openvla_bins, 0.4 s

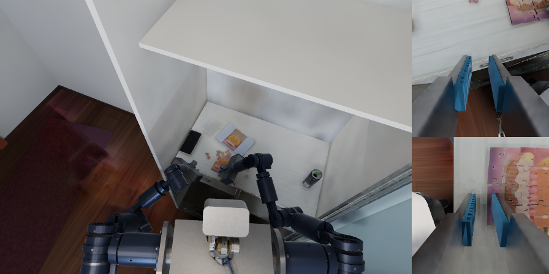R 86 210 1398, -43 33 84, 42 -75 51, 16. L -56 182 1368, 33 11 94, 77 54 -33, 17. Camera 1326, -1 -51 -86

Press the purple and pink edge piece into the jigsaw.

128 128 128 128 128 128 43 187 115 152 140 177 190 43
